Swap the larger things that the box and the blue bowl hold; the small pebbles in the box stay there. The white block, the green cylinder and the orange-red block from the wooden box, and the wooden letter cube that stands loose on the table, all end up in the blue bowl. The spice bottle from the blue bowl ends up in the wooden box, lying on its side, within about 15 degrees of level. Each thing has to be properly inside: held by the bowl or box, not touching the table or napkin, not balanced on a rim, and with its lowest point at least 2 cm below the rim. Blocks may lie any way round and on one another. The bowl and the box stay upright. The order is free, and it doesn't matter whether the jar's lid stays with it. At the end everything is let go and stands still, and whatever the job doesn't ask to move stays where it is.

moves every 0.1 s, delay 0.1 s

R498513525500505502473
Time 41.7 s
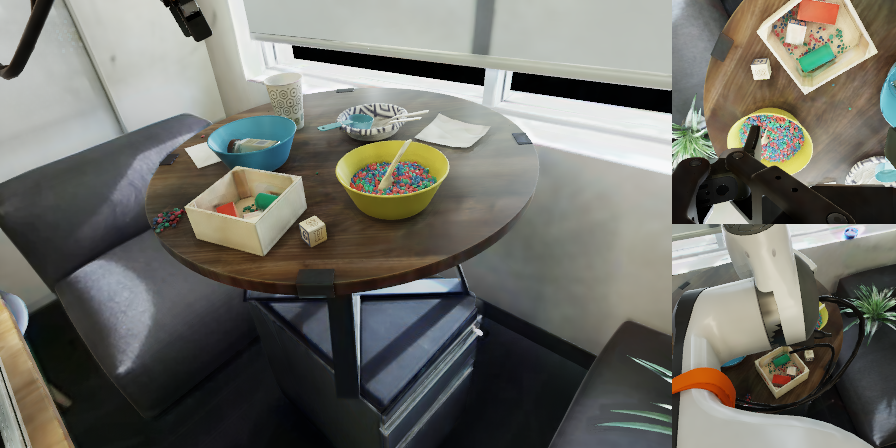C536 R454526388526597503456509589088e342453312

R495526550500510503473
R494541569500519506476
R497550579500526508485
R501553576501530510495
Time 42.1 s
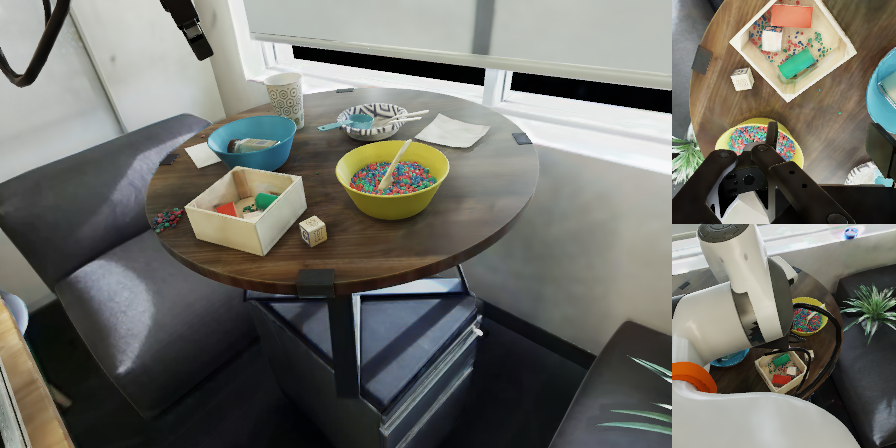C536 R450534398523597500466508594063e347453317

R506552570502531510500
R507551565503532510500
R506550562503532510500
R504551562504532510500
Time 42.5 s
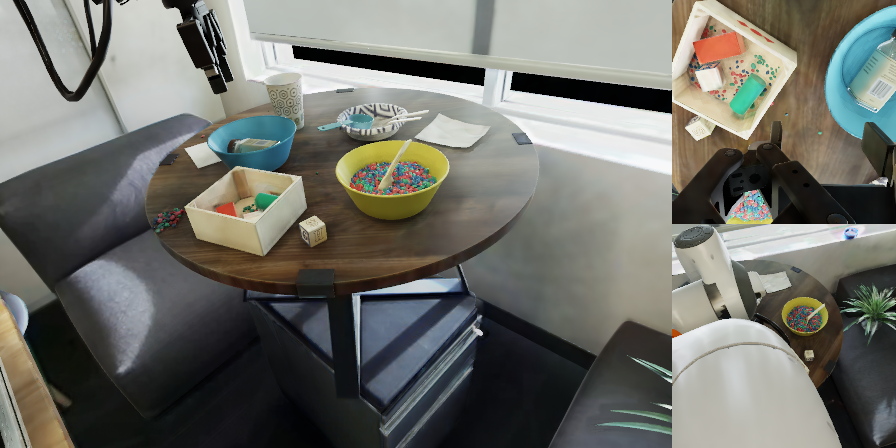C536 R448550417513599496496505600061e363454331

R502553562505532509500
R501557560506531508500
R501560557506530508500
R501554543505520506500
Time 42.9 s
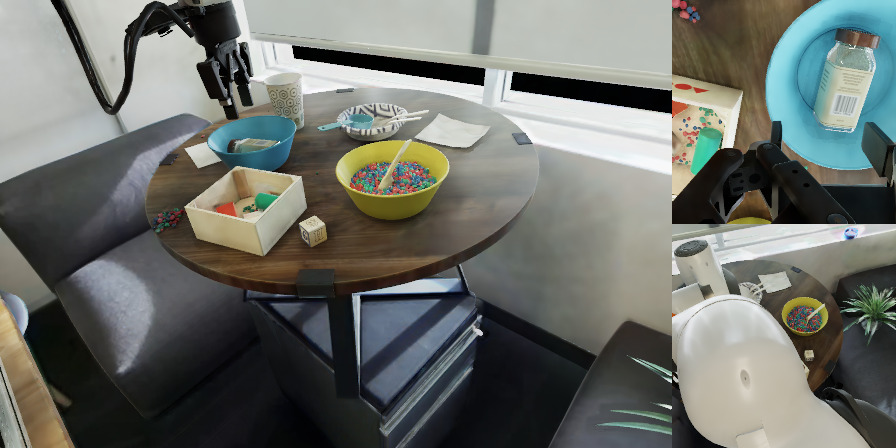C536 R447567432504600497526502596061e377460343

R503547530503512504500
R504528516502505502500
R504512507
R504500505
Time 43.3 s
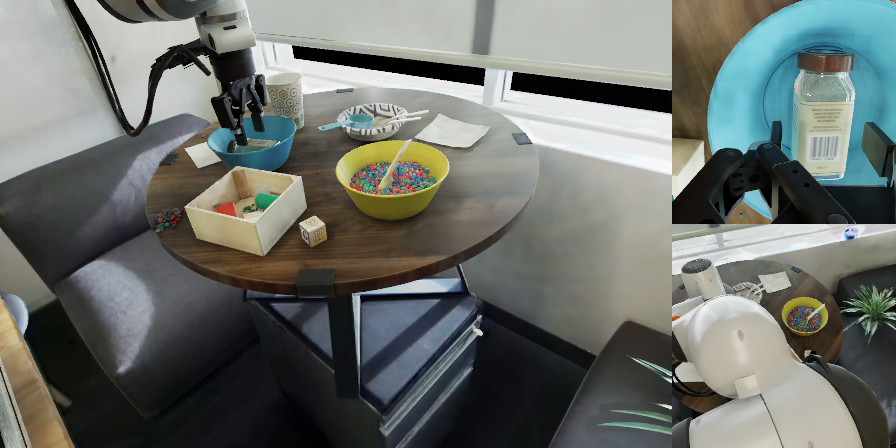C536 R447582440499600499537501593061e385466350

R504495504
R504495503
R503496503
R503496502
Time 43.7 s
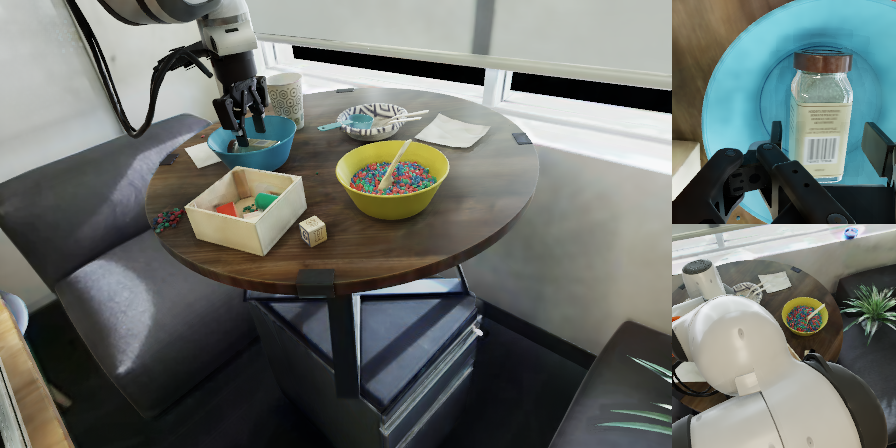C536 R447582440499600499537501593061e385466351

R503497502
R502498501
hold
hold
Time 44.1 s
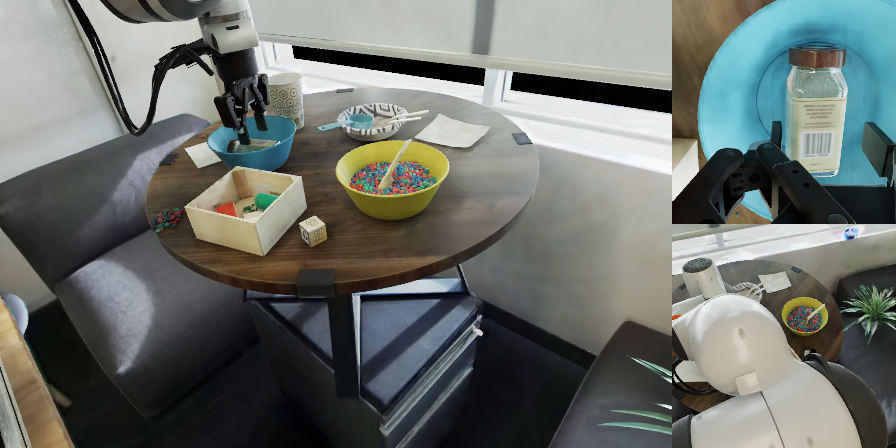C536 R448581440500600500539500592061e385466351

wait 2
R498513500499498500500
R498526500
R499534500
R501538499
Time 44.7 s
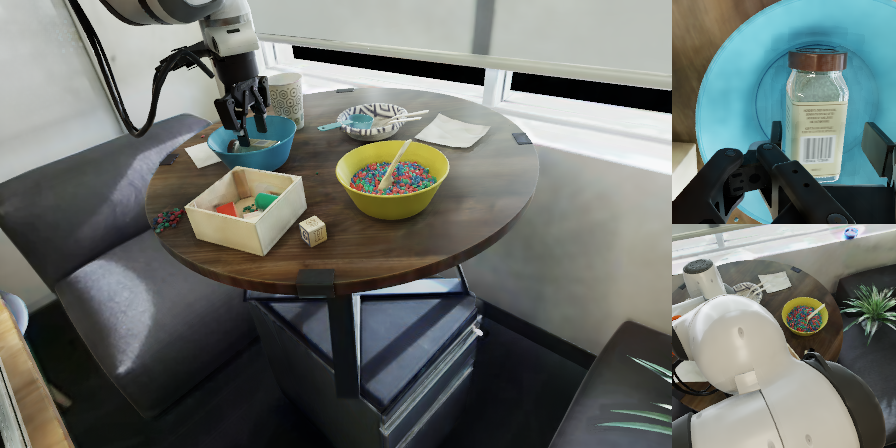C536 R447584441499600500539500592061e386467352

R502528498
R502517498
R502508498500498498500
R502502498500498497500
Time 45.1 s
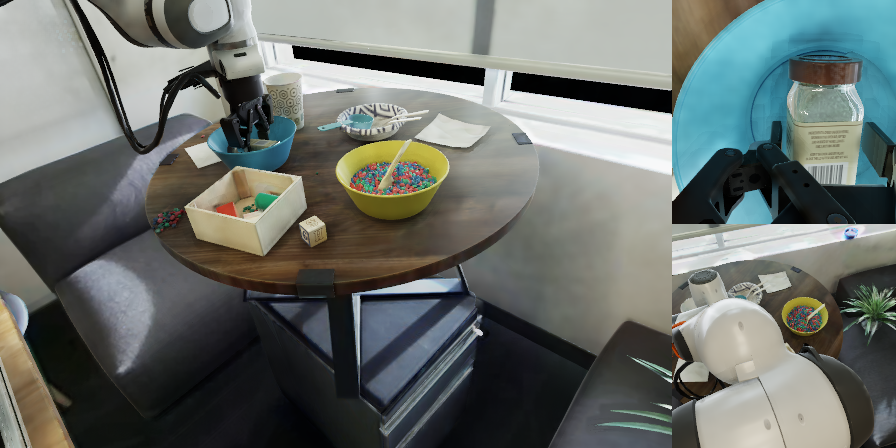C536 R447592441498600500539501592061e388469354

R502502498499498498500
R501502497
R500502497
R500501498
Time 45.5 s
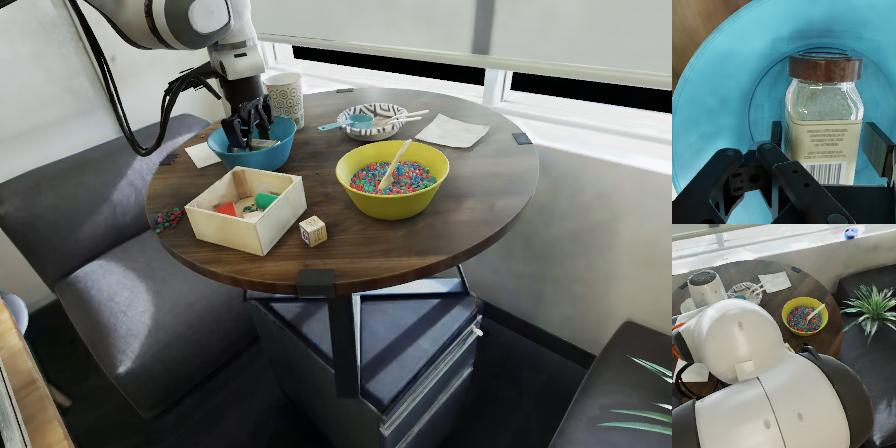C536 R448592441499600500537500593061e389470354

hold
hold
hold
R500499500500500500460
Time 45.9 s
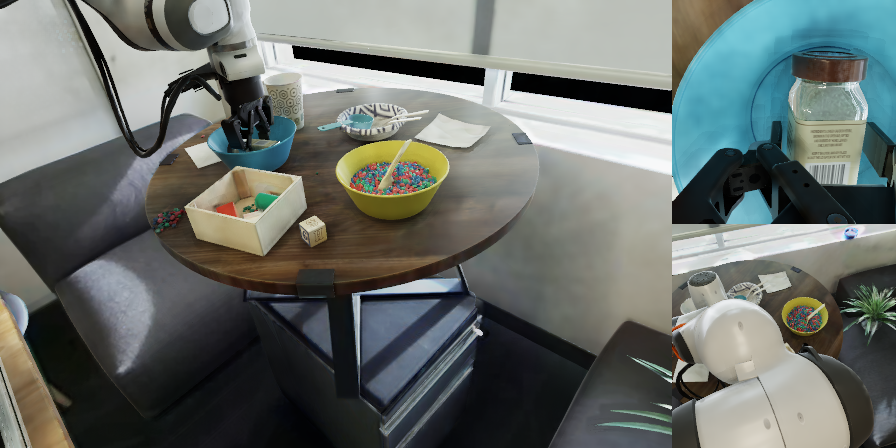C536 R448592441499600499537501593061e389470354

R500499500500500500460
R500499500500500500460
R500499500500500500460
R500467500500500500460
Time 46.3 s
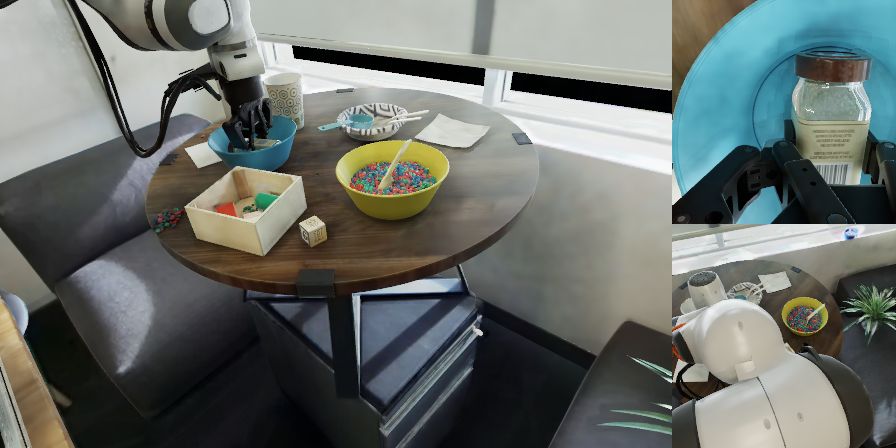C536 R448592441499600499537501593044e388469354

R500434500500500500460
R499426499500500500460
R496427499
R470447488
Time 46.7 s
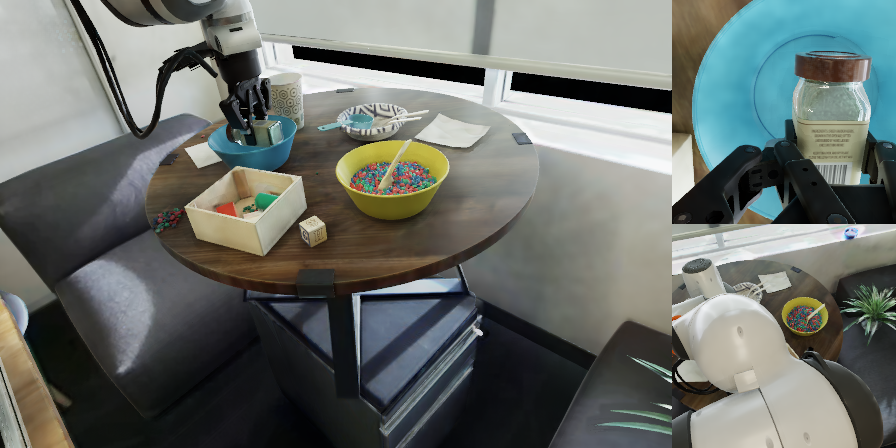C536 R450579441502600499538500593042e385466351

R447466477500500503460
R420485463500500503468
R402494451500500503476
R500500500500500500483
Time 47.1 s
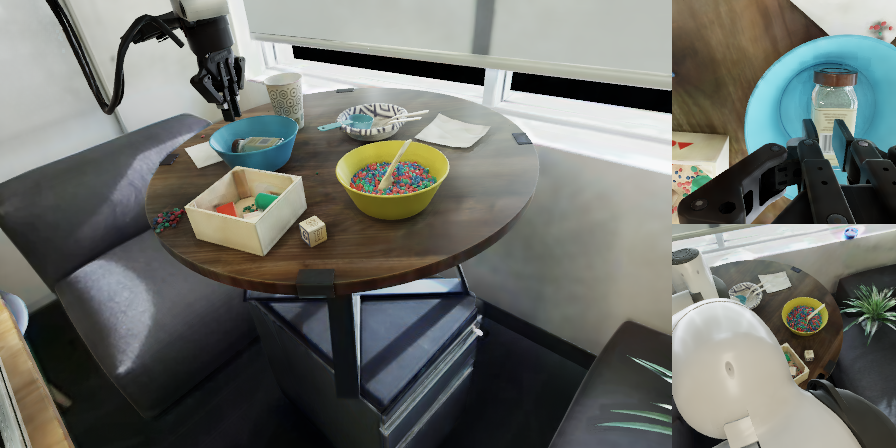C536 R437569436501600499537500593014e376460344

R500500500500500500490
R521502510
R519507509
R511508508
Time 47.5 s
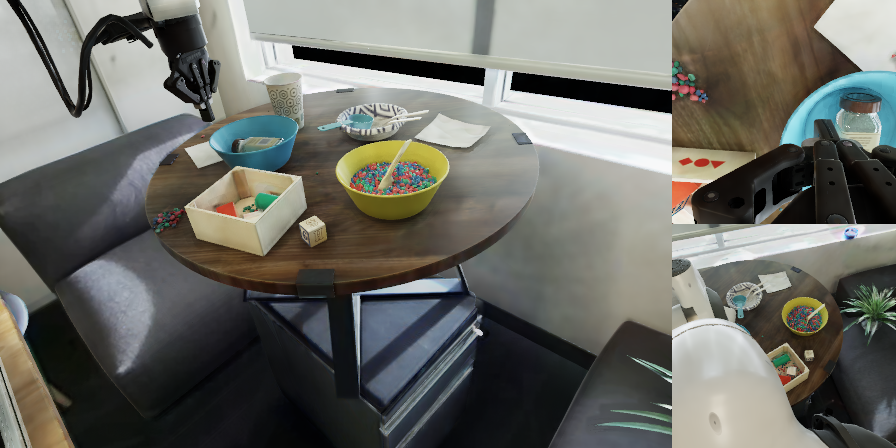C536 R431567433502600499538500593001e369457340

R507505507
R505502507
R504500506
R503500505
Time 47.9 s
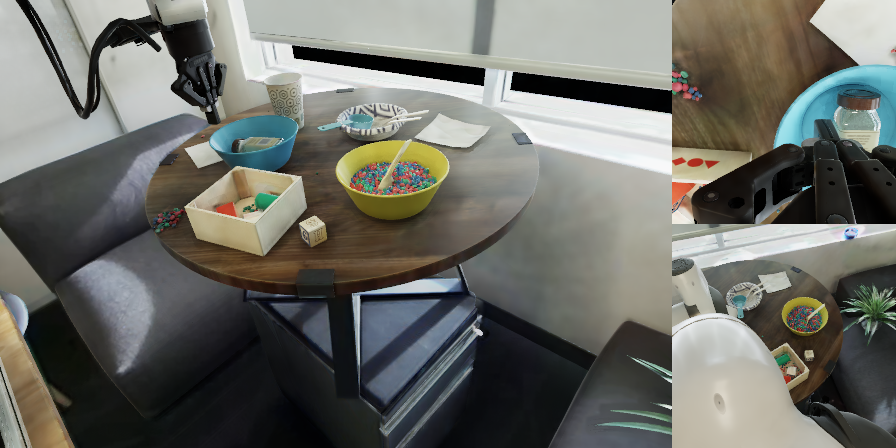C536 R433569434501600499538500592001e371458341

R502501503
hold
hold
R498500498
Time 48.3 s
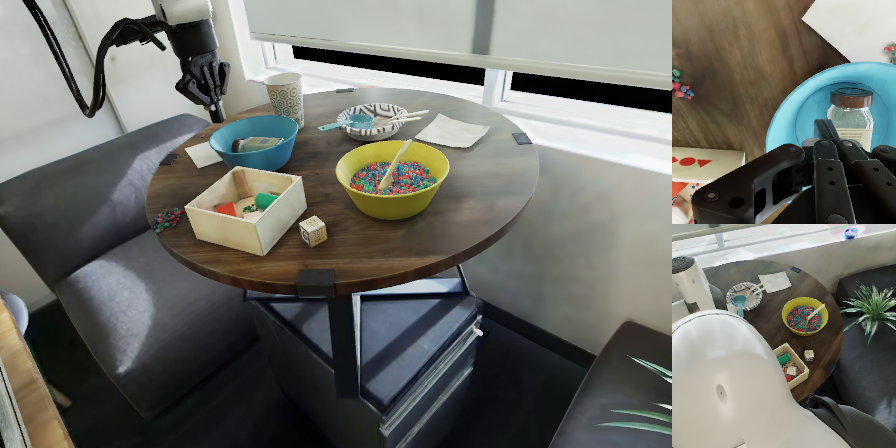C536 R434569436501600500538500593001e373458342

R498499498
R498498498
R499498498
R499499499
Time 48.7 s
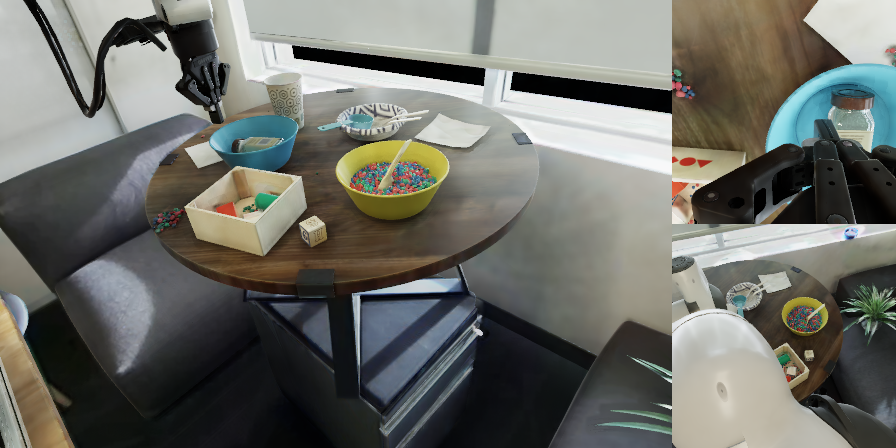C536 R434569435500600499537501593001e373458342

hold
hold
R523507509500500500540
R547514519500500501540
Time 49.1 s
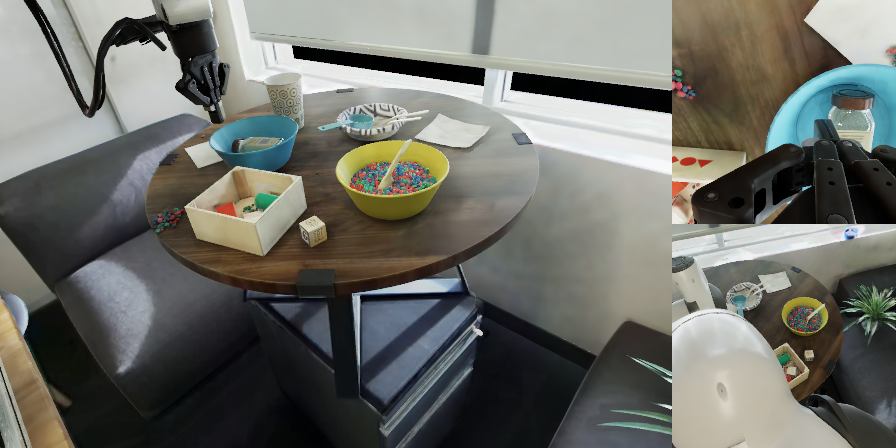C536 R434569435500600499537501593001e373458342

R562526526500500502540
R568537530500500503540
R549543524500500503538
R529542518500499502530
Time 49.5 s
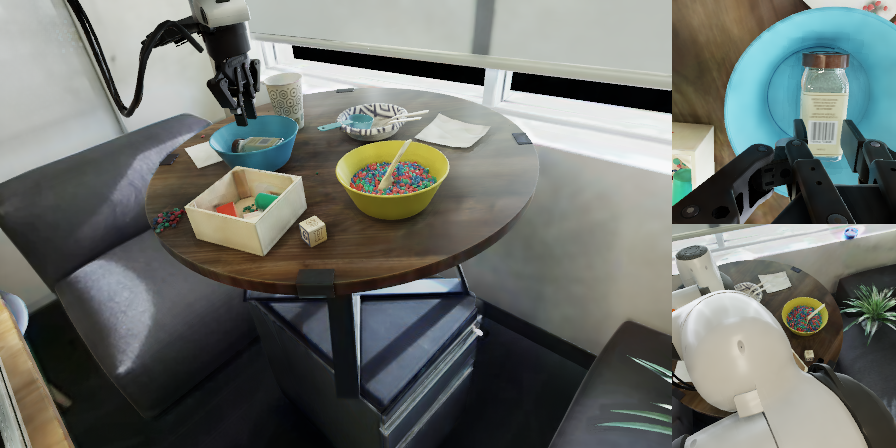C536 R449574440499600500537500593035e383464348

R511530512500499501521
R502516509500499499512
R501505507
R501500507
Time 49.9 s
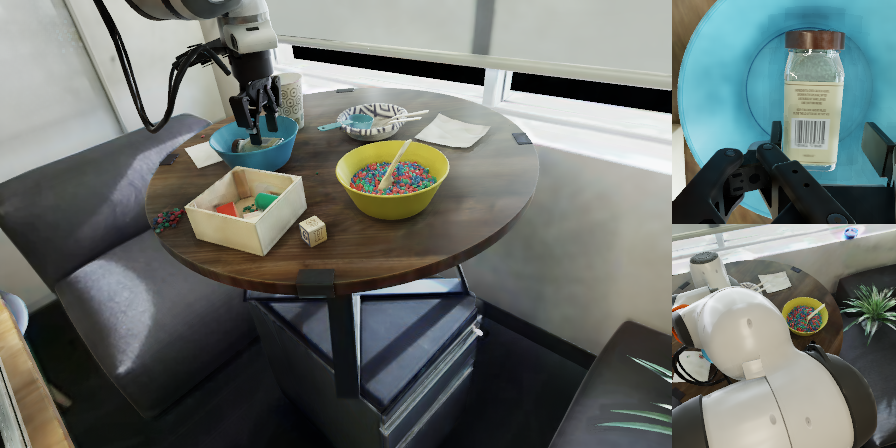C536 R453583442496600498537503593061e390470354

R501500506
R501501505
R501501504
R501501504
R501501504
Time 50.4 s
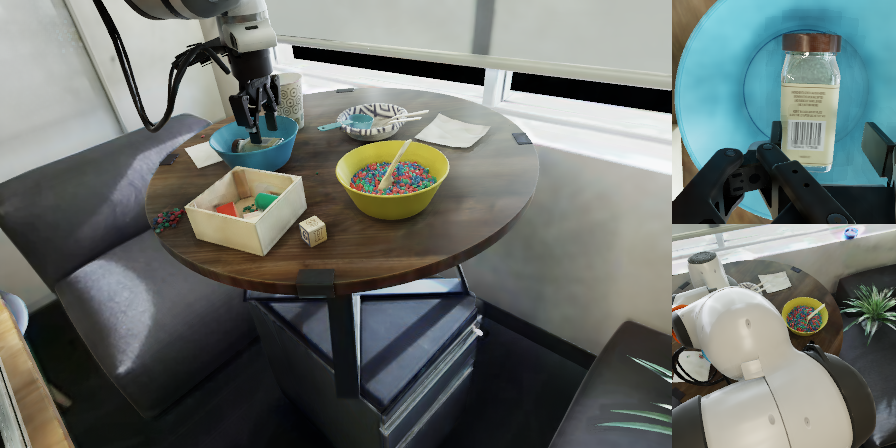C536 R453583443497600499536503593061e390470354

R502502502
R502502500
R501502499
R500502499
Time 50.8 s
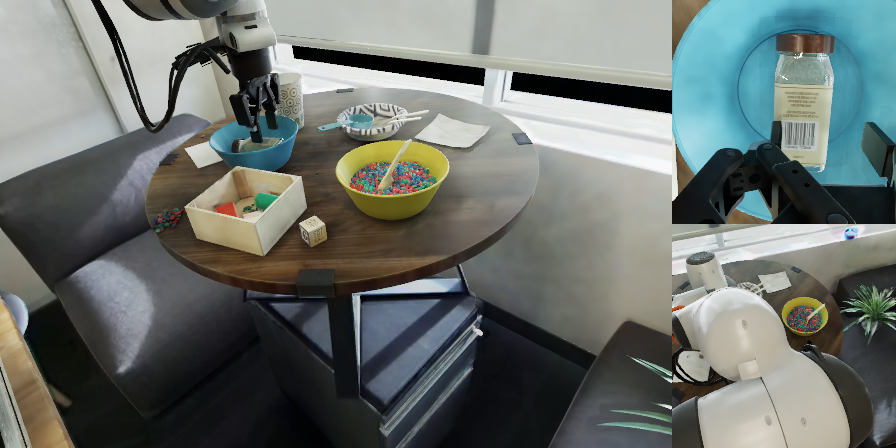C536 R453583444498600499536501593061e389470354

R499502499
R499502500
hold
hold
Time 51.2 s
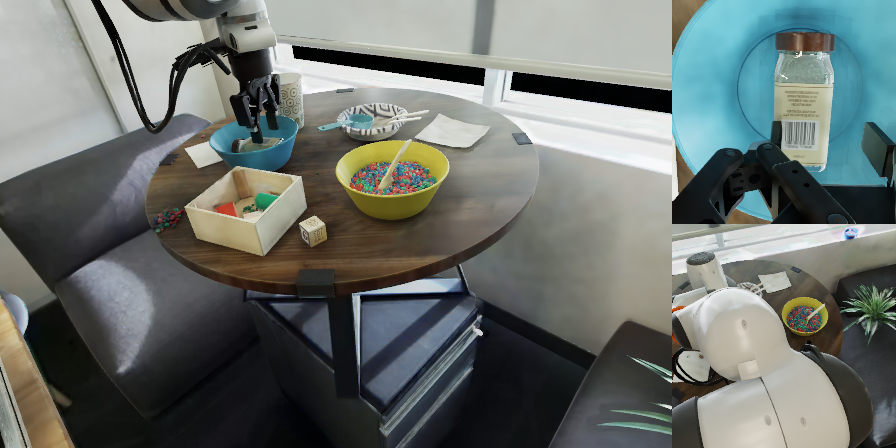C536 R453583443498600499536501593061e389470354

hold
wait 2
R492496496501500499500
R484492492
R484491491
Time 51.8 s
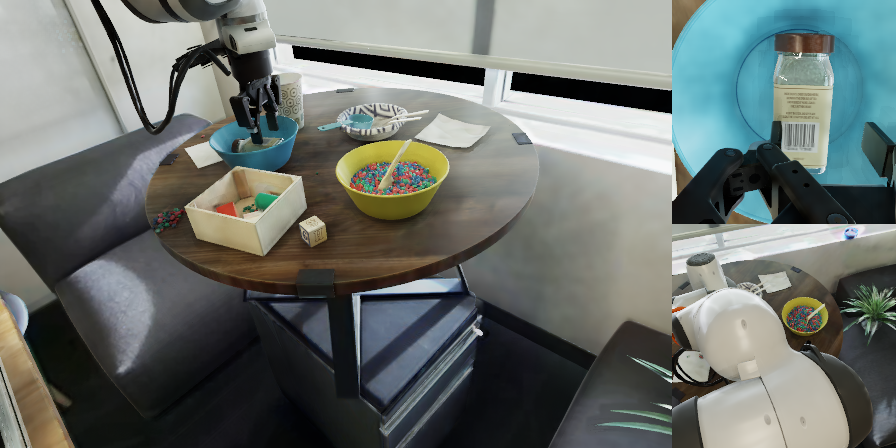C536 R453583444499600499536501593061e389470354

R486490491
R490490493
R493492494
R495494495
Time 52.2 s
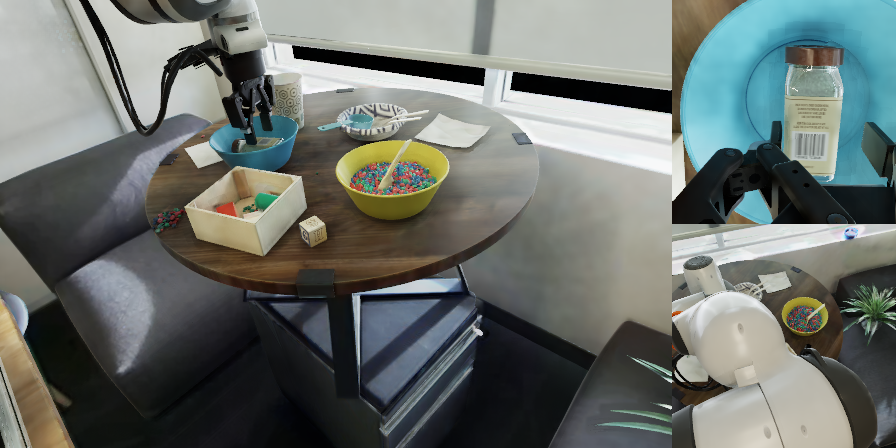C536 R450583442499600499536501593061e387468353

R495494496
R496495497
R497495498
R498497499
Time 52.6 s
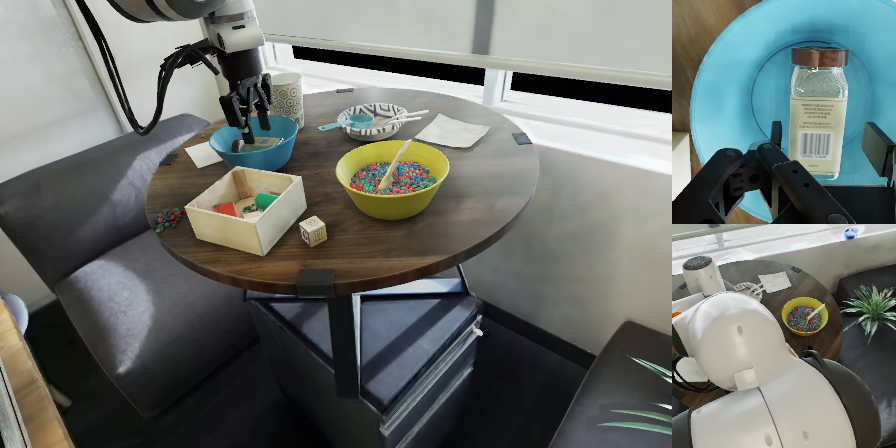C536 R449582441500600499536501593061e386467352

hold
hold
hold
hold
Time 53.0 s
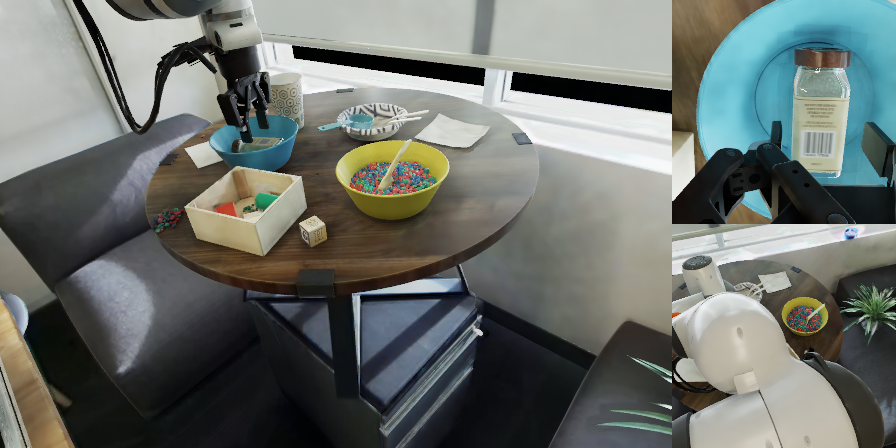C536 R449581441500600500536500593061e385467352

hold
hold
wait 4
R501514502501498499500
R502528504
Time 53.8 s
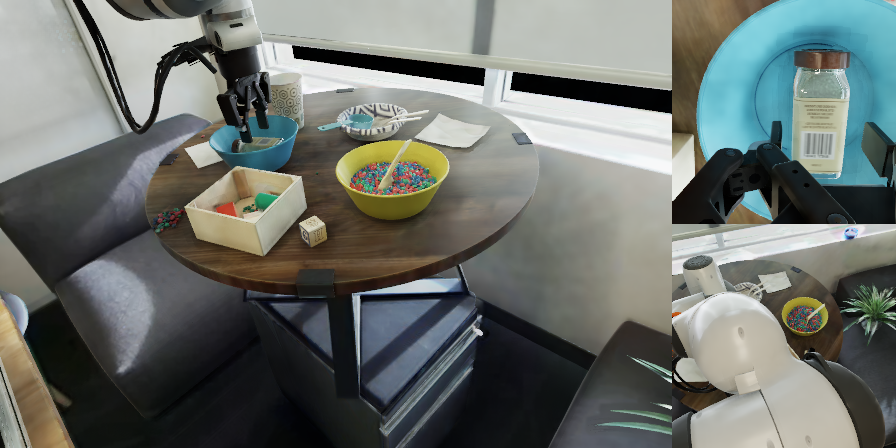C536 R449581441499600500537500593061e386467352

R501535502
R501538501
R503527500
R504516500
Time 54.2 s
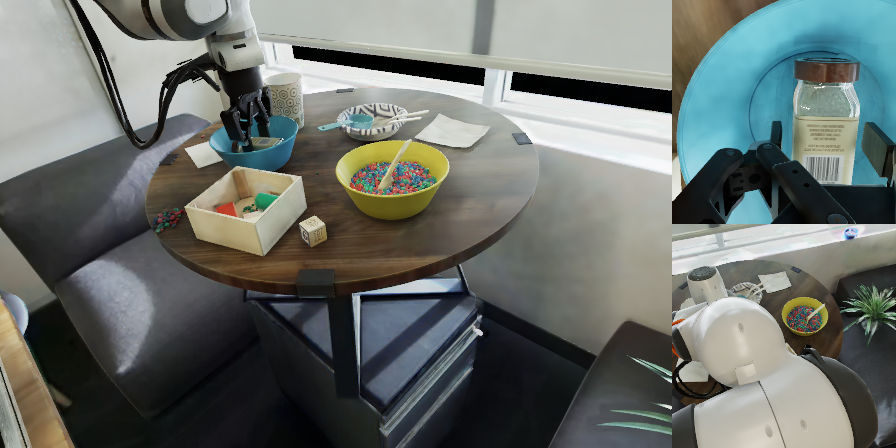C536 R448589442499600502537499593061e388469353

R505506499
R506501499499498498500
R506500499499498498500
R506501498498498498500
R505501499
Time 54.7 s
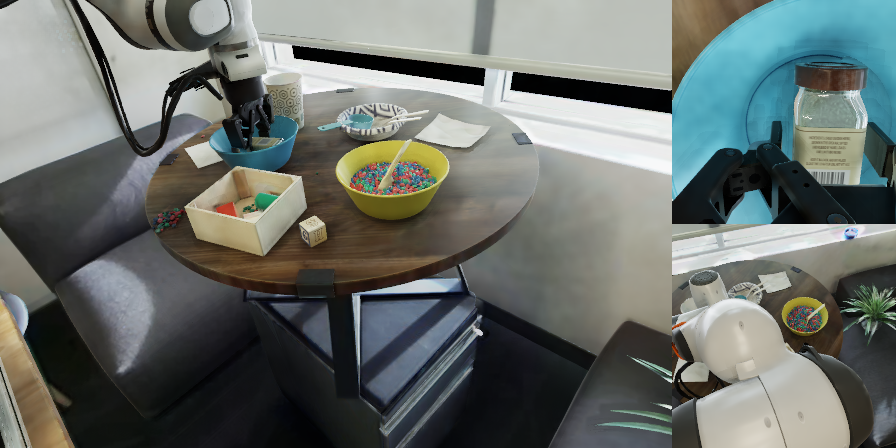C536 R448592442499600502536499593061e389470354

R504500499
R503500500
R502500501
hold
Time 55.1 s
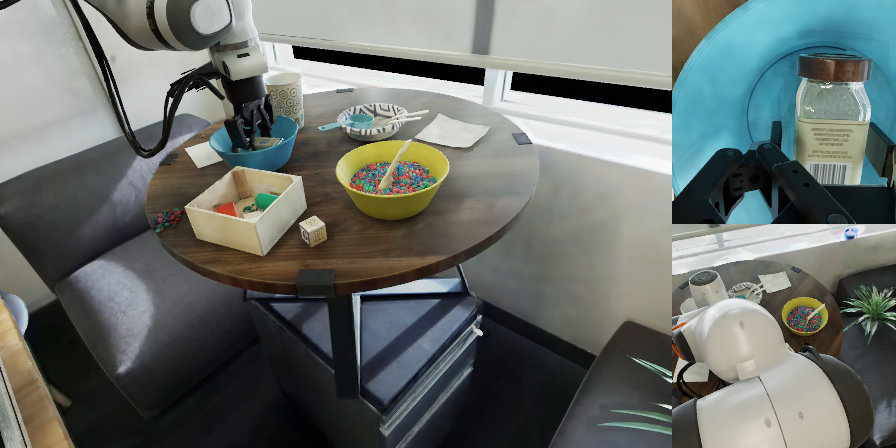C536 R449592441500600501535499594061e389470354

R499501502
R499502501
hold
hold
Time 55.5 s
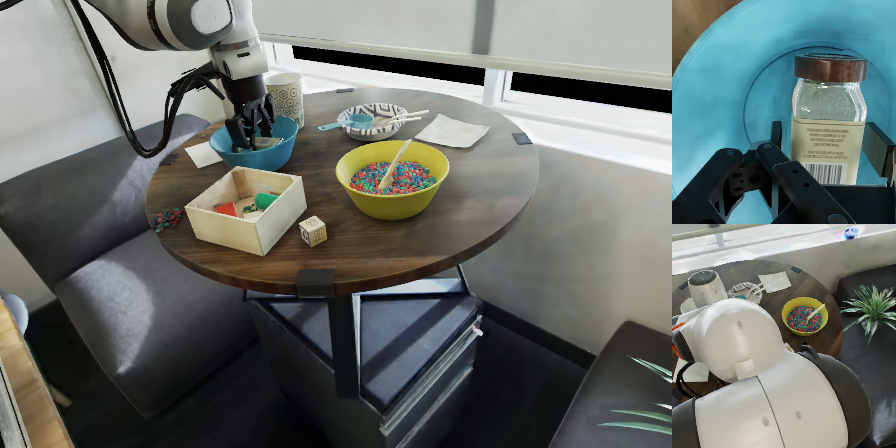C536 R449592442500600501535499594061e389470355

hold
hold
hold
hold
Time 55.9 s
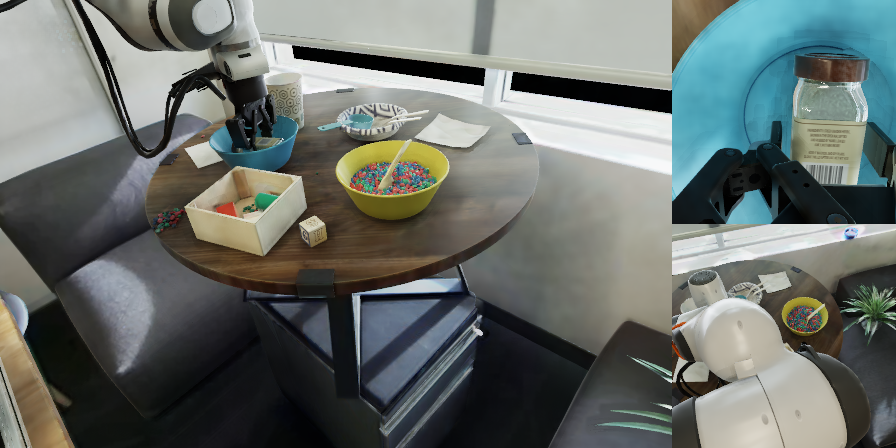C536 R449592442500600500535500594061e389470355

hold
R499499500501500500460
R499499500501500500460
R499499500501500500460
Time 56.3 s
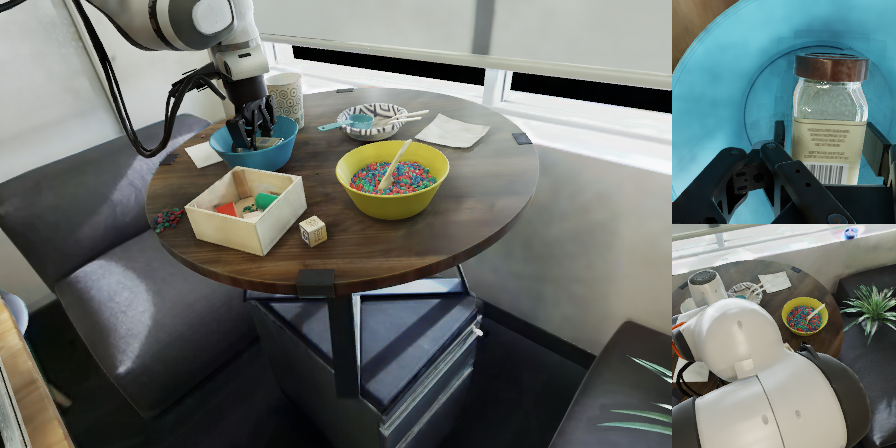C536 R449592442500600500535500594052e389470355

R499499500501500500460
R499499500501500500460
R499499500501500500460
R499499500501500500460
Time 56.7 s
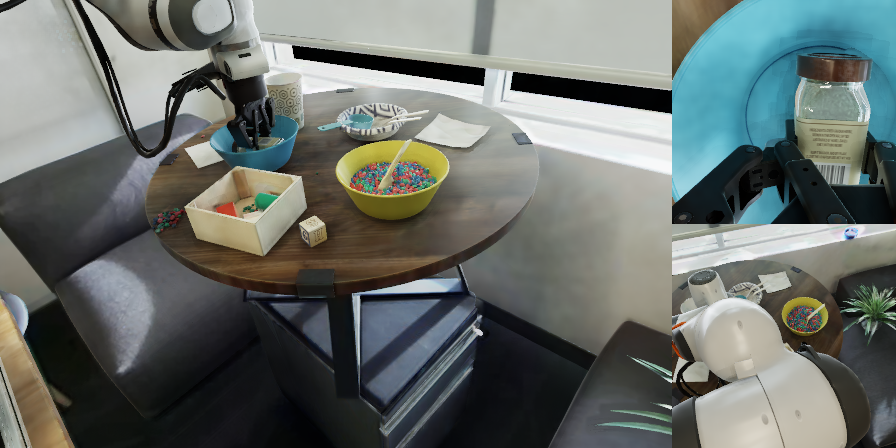C536 R449592442500600500535500594042e389470355

hold
hold
hold
hold
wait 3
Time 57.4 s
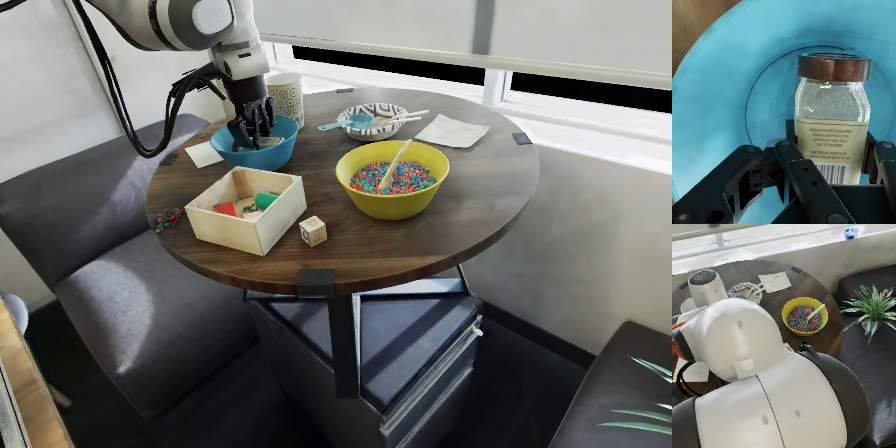C536 R449592442500600500535500594042e389470355

R499500499
R499500499
R499500499
R499500499
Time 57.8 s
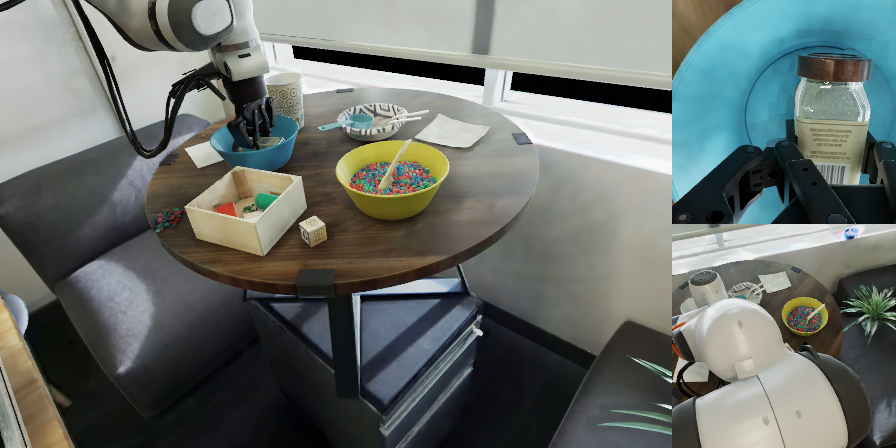C536 R449592442500600501535499594042e389470354

hold
R499471499
R499443500
R499432499
R500431499
R486448492498501500490
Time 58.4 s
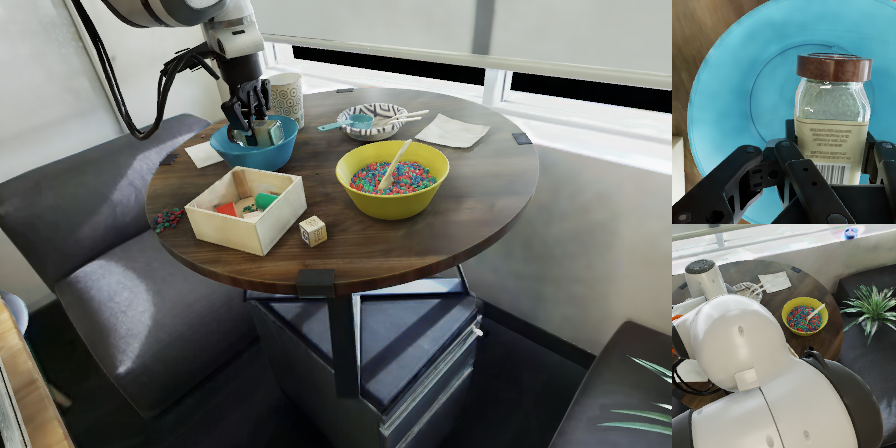C536 R449580442500600502535498594042e385466351

R474466486
R448482473498502501490
R427490461498503501490
R416496453497504500490
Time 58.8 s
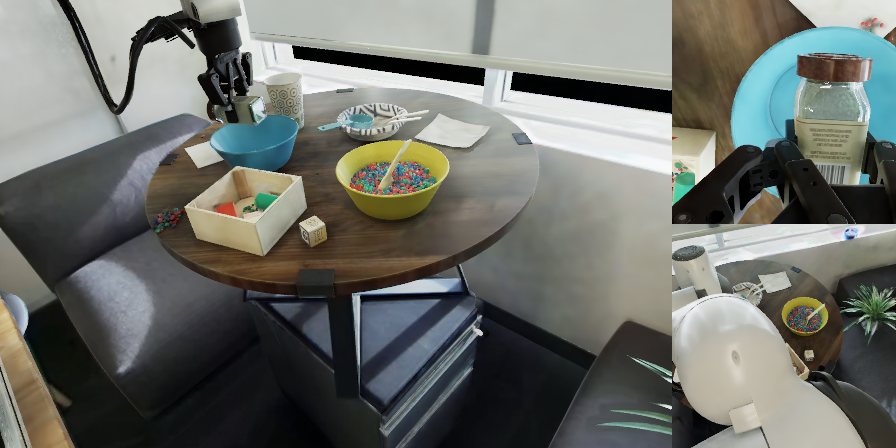C536 R441570438499600501534499594042e377461345

R415499451498505498490
R427506456499505497490
R441512462500504497490
R467520477501504498490
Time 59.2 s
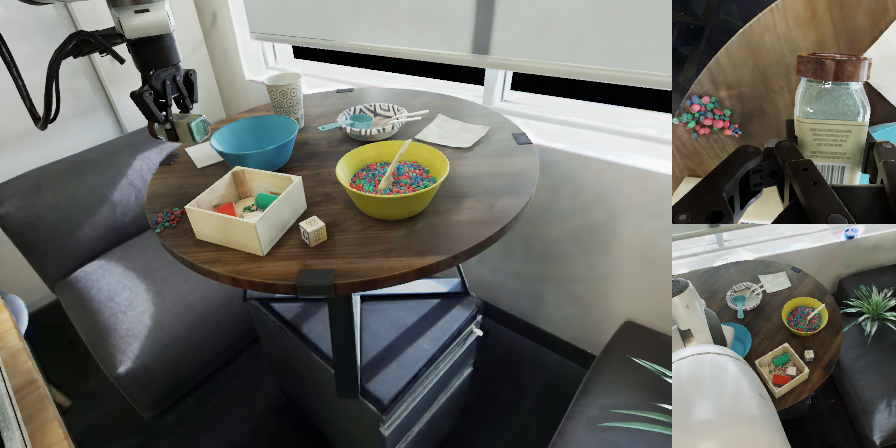C536 R416571426498600498536503593042e363455335

R489526490502503498490
R502543500502503499490
R506558506501503499490
R507554508
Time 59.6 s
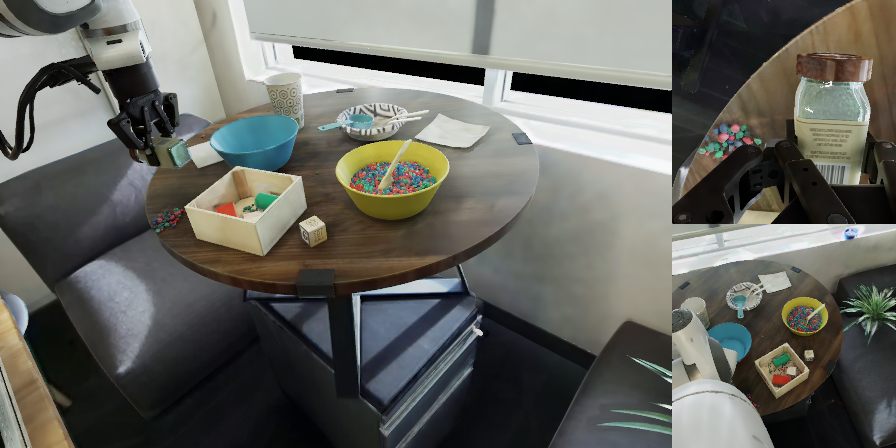C536 R410580420499600500537501593042e359454332

R507544509
R507525511
R508511511
R508502511
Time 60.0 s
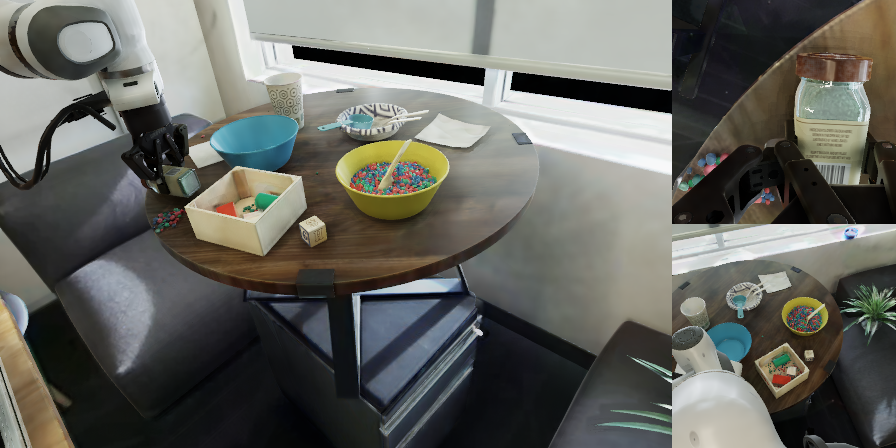C536 R409593419498600499538501593042e365455338

R508499510
R508499510
R508499510
R507500509
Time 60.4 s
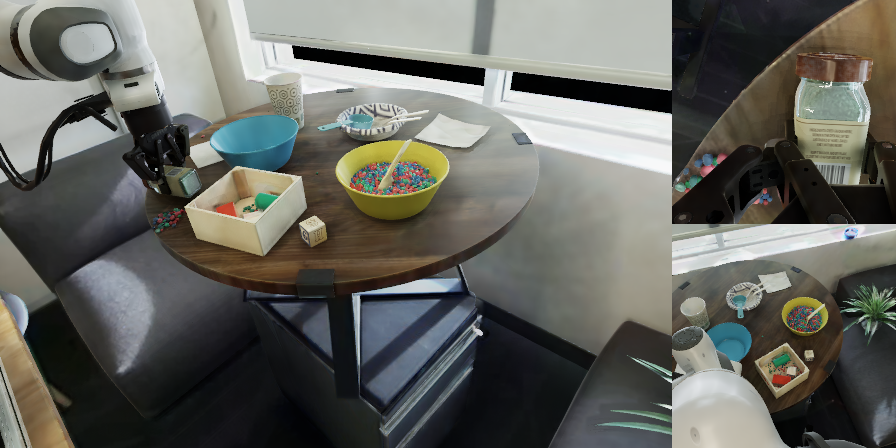C536 R410593420499600500538501593042e365456338

R505502507
R502502504
R501502502
hold
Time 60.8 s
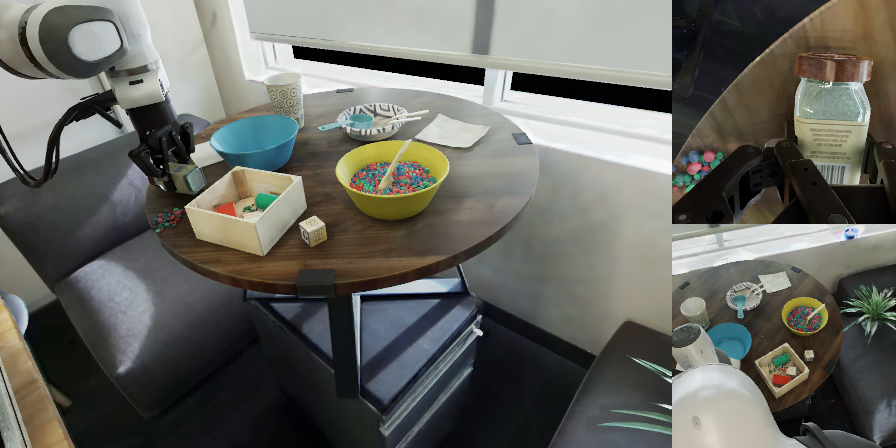C536 R412593422500600500539500592042e367456339

R498500499
R498500498
R498500498
R498500497
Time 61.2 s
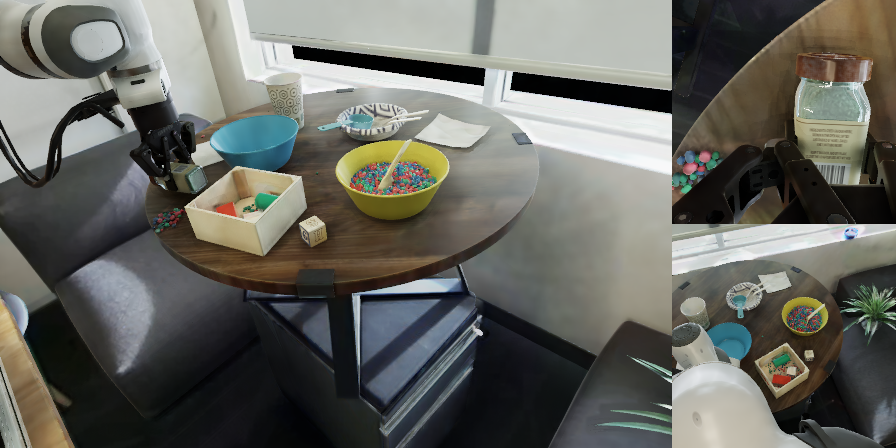C536 R412593423500600500539500592042e367456340

R498500497
R498500497
R498500497
R499500497
R499500497500500500514
R499500498500500500511
R499472498500500500511
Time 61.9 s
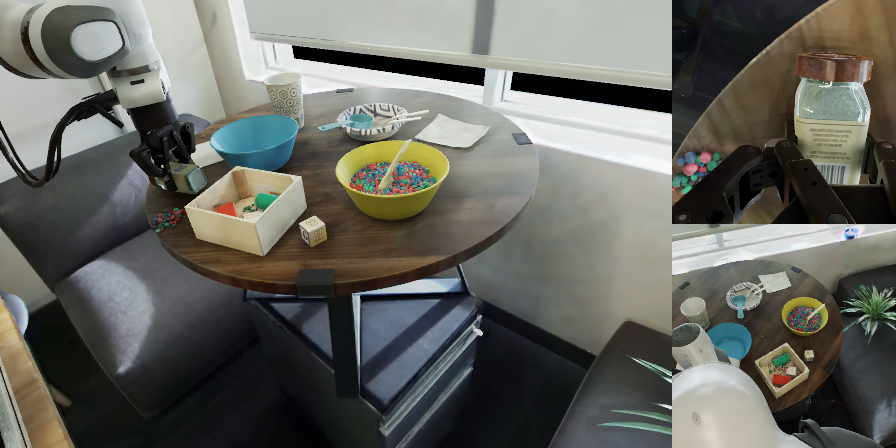C536 R412593423500600500539501592046e367456339

R500443499
R501430501
R501427503
R517440488503504500500
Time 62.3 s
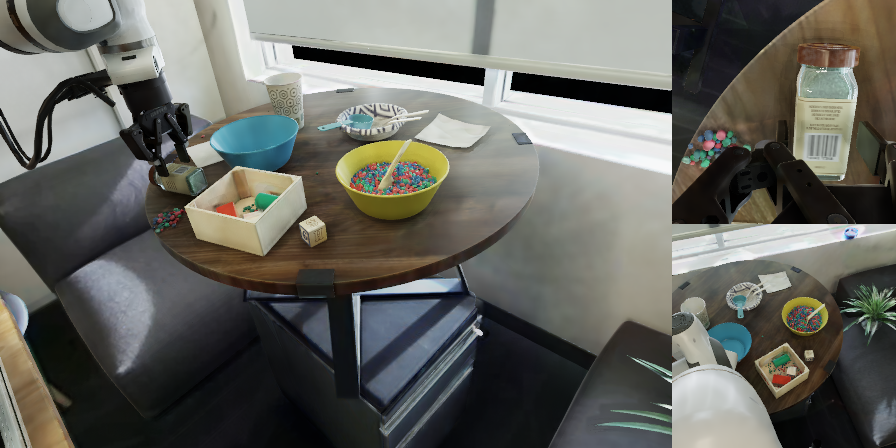C536 R412582422500600497540502592054e362455335

R535454474503508501500
R557469459502513502500
R572478450503516502500
R576486449503517502500
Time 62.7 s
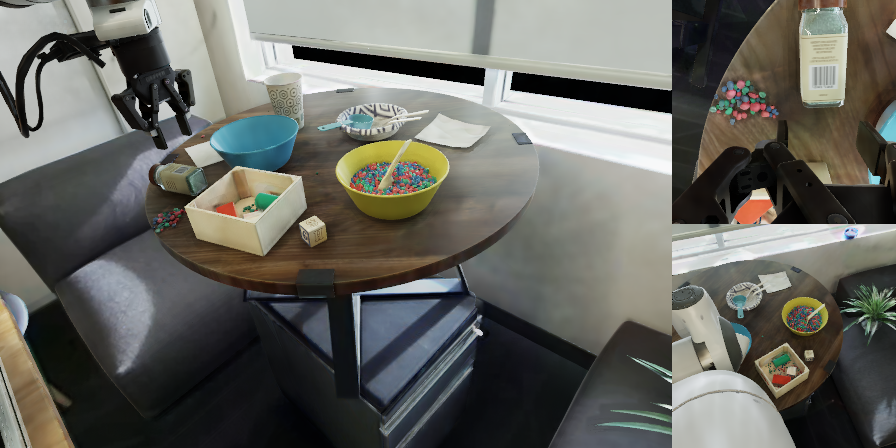C536 R423568413501600498549501587054e357453327

R574491450503517501500
R571495453502516501500
R571499456502515501500
R573505457501515501500
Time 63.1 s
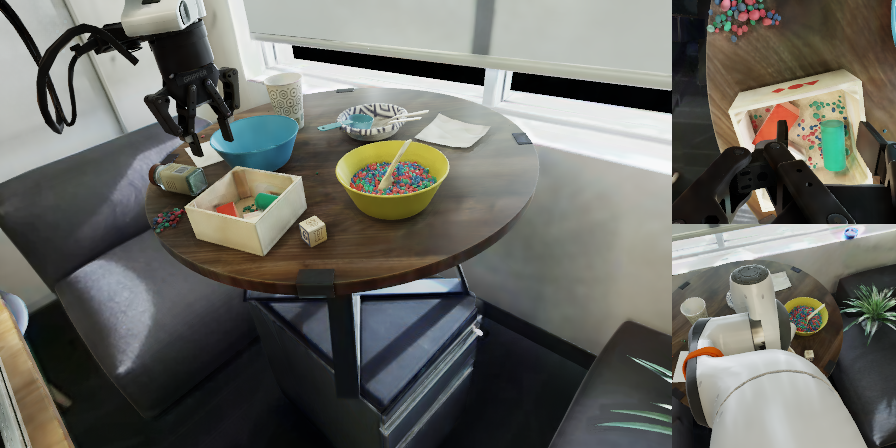C536 R445565396501600500566500575054e360453325

R576510457501515501500
R577518458501514500500
R578523458501513500500
R566532469501509499500
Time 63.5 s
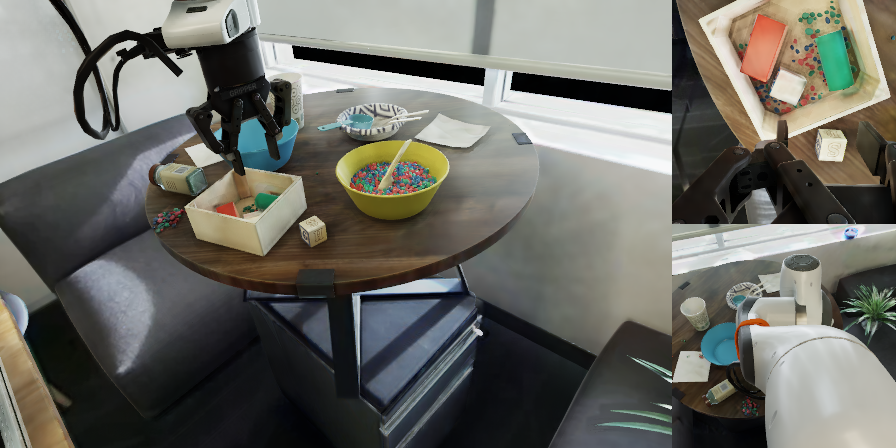C536 R465567380500600500579500562054e368454327

R554538480501505499500
R532545497
R515548509501498499500
R508535512501497499500
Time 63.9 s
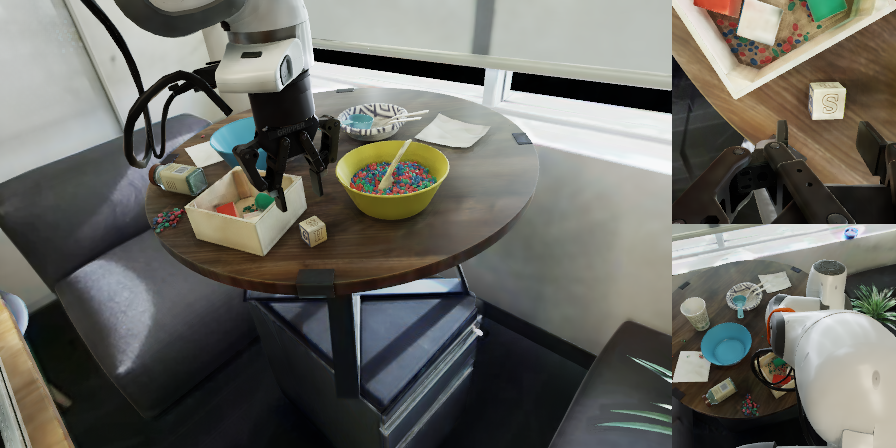C536 R477578372499600499583501555054e379458330

R506520511502497498500
R507507508502498498500
R507500506502498497500
R507498505502498497500
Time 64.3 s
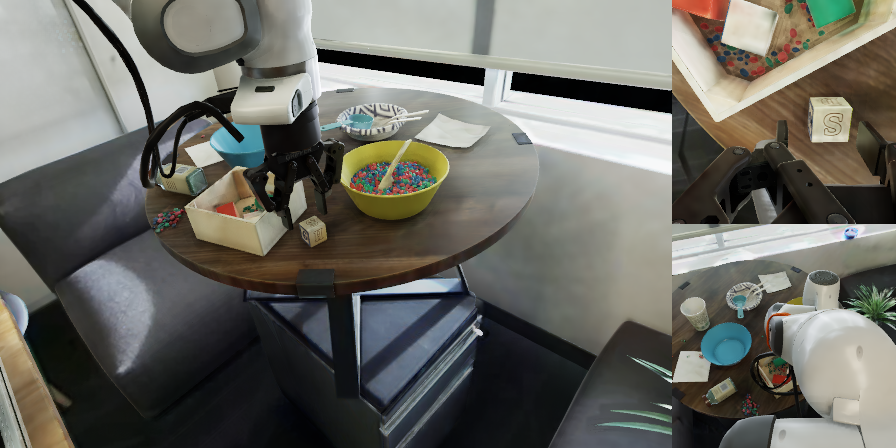C536 R477586373498600499583502556054e384460333

R507498505502498498500
R505499504502498498500
R503499502
R502500501
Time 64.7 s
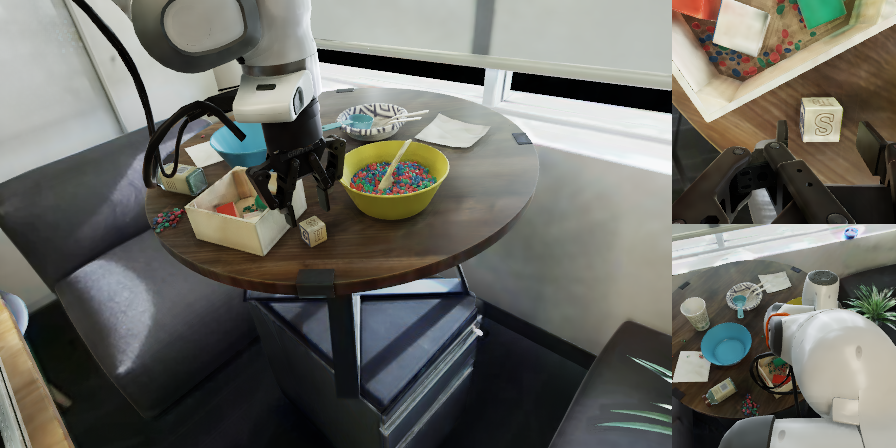C536 R478585375501600500582500557054e384460333

hold
hold
hold
hold
